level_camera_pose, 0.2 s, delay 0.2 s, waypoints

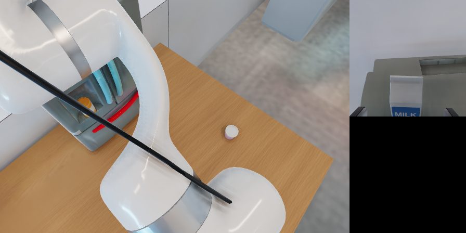R -289 274 330, -52 64 56, 74 0 68, 72. Camera 952, 1 90 44, 100 -1 0
R428568333448564556574500568072

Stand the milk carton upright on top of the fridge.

done
